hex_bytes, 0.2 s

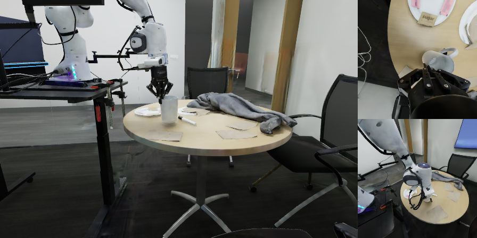R -85 210 972, 4 100 2, 88 -4 47, 6. Camera 332, 0 29 96, 100 0 0

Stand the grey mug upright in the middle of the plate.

9577F67C78048107D9FFF
